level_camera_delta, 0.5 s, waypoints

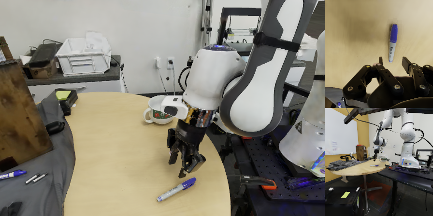R 43 473 380, -22 97 -12, 48 0 -87, 50. Camera 568, 0 57 82, 100 0 0

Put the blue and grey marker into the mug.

R504578489492499513501
